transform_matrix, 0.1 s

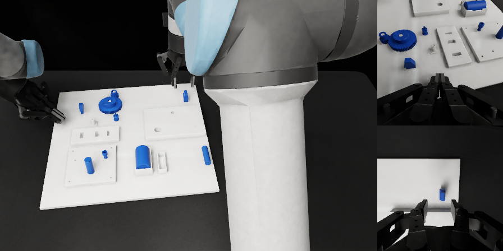R 677 -36 78, 0 0 -100, 7 -100 0, 38. L 598 287 36, -13 -69 -71, -98 19 0, 1. Camera -119 4 697, 71 -5 -70, -6 -100 1
right matrix: 0.998 0.068 0.003 0.677 0.068 -0.998 0.005 -0.036 0.003 -0.005 -1.000 0.078; gripper: 0.038
left matrix: -0.135 -0.982 -0.131 0.598 -0.697 0.188 -0.692 0.287 0.704 -0.002 -0.710 0.036; gripper: 0.001

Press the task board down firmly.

right matrix: 0.998 0.068 0.003 0.677 0.068 -0.998 0.004 -0.036 0.004 -0.004 -1.000 0.077
left matrix: -0.135 -0.982 -0.131 0.599 -0.697 0.188 -0.692 0.287 0.704 -0.002 -0.710 0.034; gripper: 0.000
